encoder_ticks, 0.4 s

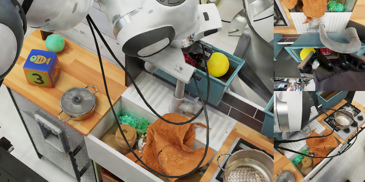R joints 4 62 -14 -75 36 157 -33, 809 -100 157, 39 2 -92, -4 100 0, 58. Camera 179 -400 941, 47 35 -81, 60 -80 0
2093,2759,1887,1189,2455,3839,1673,58

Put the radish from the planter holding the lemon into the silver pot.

2093,2759,1887,1189,2455,3839,1673,18
